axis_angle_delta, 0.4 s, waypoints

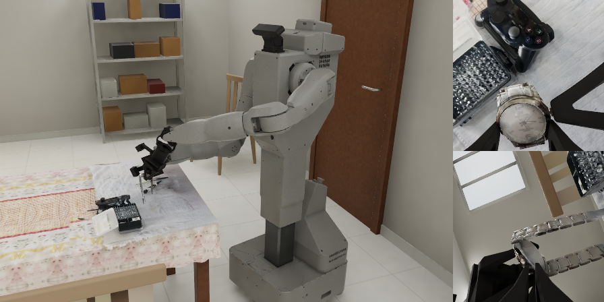R 720 -66 160, 64 77 -1, -29 22 -93, 6. L 733 -29 164, 36 -35 -87, -81 -58 -10, 40. Base. Camera 1410 1511 879, -54 -77 -34, -82 57 0

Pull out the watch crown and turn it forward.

right position: 0.3 0.8 0.1; rotation: 0.66 0.72 -0.23 1.0; gripper: 0.0
left position: -0.3 -0.1 0.1; rotation: -0.29 0.84 -0.46 1.5; gripper: 0.0
base: 0.0 0.0 0.0
